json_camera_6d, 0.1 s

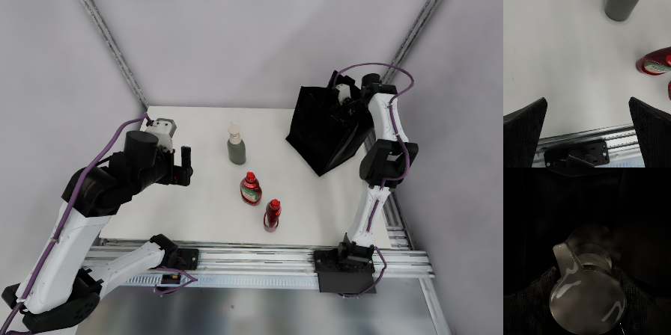R 358 -175 915, -34 7 94, 80 -50 33, 66. L -217 -1 623, 15 -33 93, 98 17 -10, 86. Camera 855, 0 -52 -86
{"right": {"position": [0.358, -0.175, 0.915], "rotation": [-0.490, -0.864, -0.115, 0.803, -0.499, 0.327], "gripper": 0.066}, "left": {"position": [-0.217, -0.001, 0.623], "rotation": [0.125, -0.930, -0.345, 0.981, 0.167, -0.095], "gripper": 0.086}}

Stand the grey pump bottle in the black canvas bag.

{"right": {"position": [0.356, -0.197, 0.899], "rotation": [-0.468, -0.868, -0.168, 0.810, -0.497, 0.311], "gripper": 0.066}, "left": {"position": [-0.217, -0.001, 0.623], "rotation": [0.125, -0.930, -0.345, 0.981, 0.167, -0.095], "gripper": 0.086}}
